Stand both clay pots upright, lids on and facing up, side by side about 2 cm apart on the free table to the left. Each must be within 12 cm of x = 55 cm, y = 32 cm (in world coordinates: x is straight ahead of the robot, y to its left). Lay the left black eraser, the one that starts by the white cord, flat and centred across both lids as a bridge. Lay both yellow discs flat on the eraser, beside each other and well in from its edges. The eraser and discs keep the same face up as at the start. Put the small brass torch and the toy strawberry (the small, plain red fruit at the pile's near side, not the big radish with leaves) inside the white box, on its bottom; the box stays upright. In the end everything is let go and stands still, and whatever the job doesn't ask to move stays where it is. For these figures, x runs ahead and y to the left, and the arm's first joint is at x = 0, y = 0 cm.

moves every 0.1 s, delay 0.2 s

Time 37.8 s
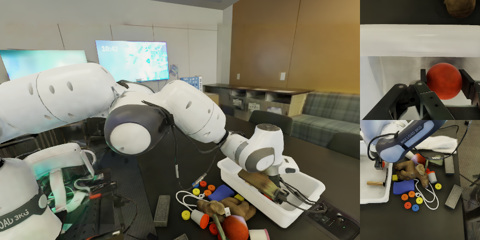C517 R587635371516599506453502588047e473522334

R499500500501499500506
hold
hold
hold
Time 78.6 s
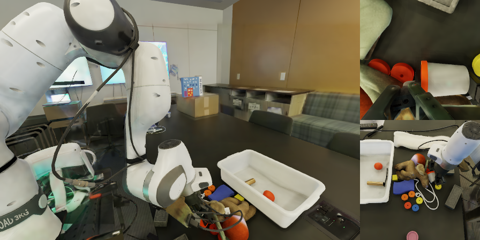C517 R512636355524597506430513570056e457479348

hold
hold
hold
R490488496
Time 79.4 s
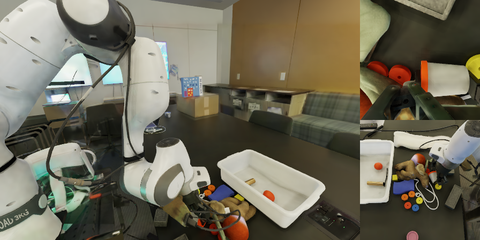C517 R508632354523597507429511570056e454474346

R475473536499497499490
R478484542498498499490
R482493544
R485498543499501499490
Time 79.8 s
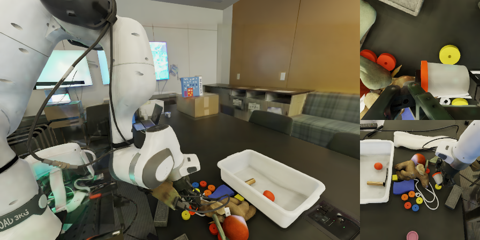C517 R500623363522597509426511567056e446466348

R487500543
R489501542499501498490
R489501543
R490502545
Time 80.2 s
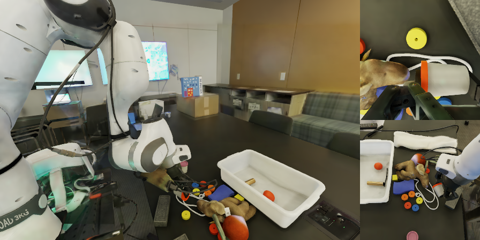C517 R494623377522597509425511565056e440465356

R492502546499501498490
R493503547
R494504548
R493505549500501498490
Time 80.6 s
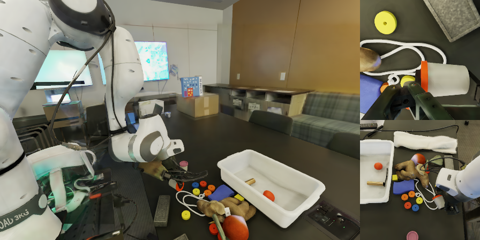C517 R488623390522597508423512563056e434465363

R492506550
R492508551500501498490
R497509537
R497510538
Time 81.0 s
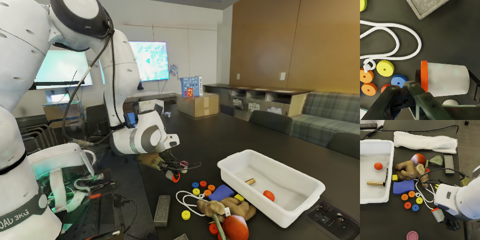C517 R484622403522597509422512562056e430465368

R496511540500501499490
R494511546
R492511551
R490512553501501498490
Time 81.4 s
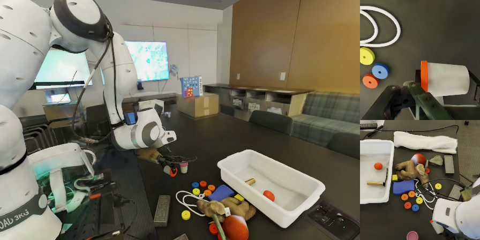C517 R481622412522597509422512561056e427466371

R489513554
R489516554
R489517554500501499490
R490518552
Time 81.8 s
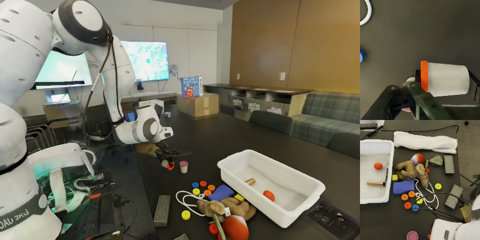C517 R476622427522597509420512559056e423468375

R495517540e488524525
R497523533500501499490e489527526
R498527527
R498529525
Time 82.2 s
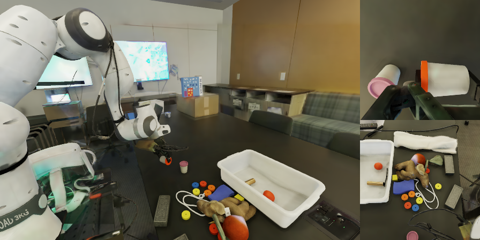C517 R472624439521597509421512560056e421472380

R499529523
R500526521
R501523518
R501520516
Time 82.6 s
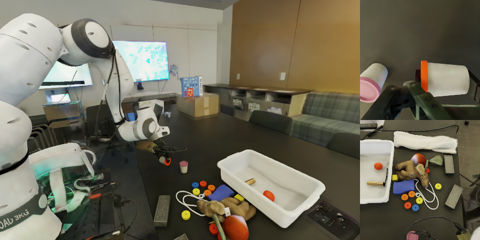C517 R471629443521597509420512559056e420476384

R501519513
R501519510
R501520509
R501520508
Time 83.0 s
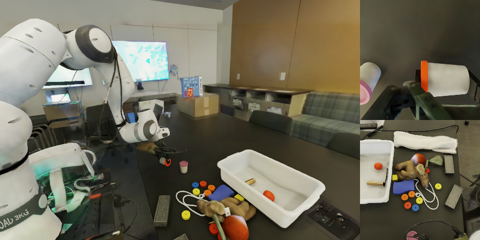C517 R471631445521597509420512558056e420479385

R501519508
R501516509
R501514509
R501512509
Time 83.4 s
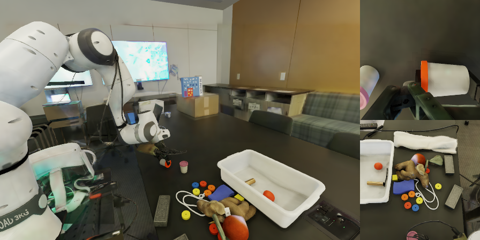C517 R471634445521597508420512558056e420480386

R501511509
R500511508
R500510507
R502508505
